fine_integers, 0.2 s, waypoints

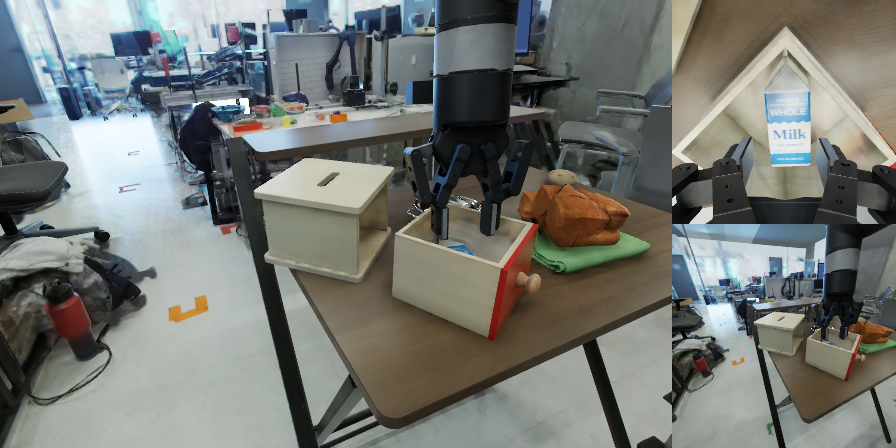R 573 201 94, -18 5 -98, -24 -97 0, 45. Camera 276 464 286, 84 -31 -45, -36 -93 -3
57326,20052,9438,-30811,3823,2869,4530

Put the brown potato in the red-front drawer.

57597,19939,11914,-30839,3777,2765,4520
